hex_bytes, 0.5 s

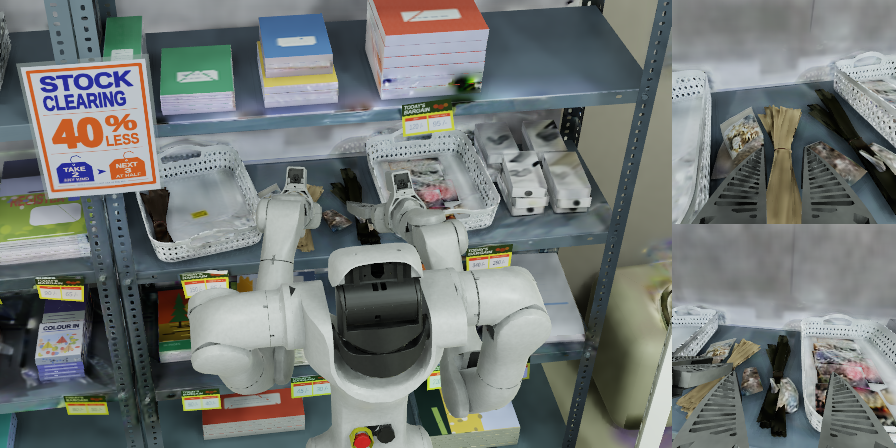R 91 1339 1756, -24 44 86, 96 0 27, 119. L -75 1404 1807, 5 59 80, 100 0 -6, 48. Base. Camera 1451, 0 62 78, 100 0 0

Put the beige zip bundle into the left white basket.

80080080080080080002D8127FE8458058097F899A800800800
